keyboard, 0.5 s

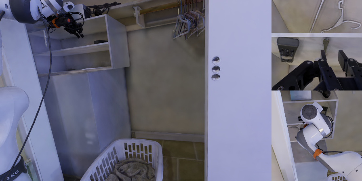R -383 -232 1024, 22 68 70, -96 0 30, 28. Camera 835, -2 20 98, 99 10 0

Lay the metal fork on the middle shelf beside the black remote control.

> a7 r6 s22 x1
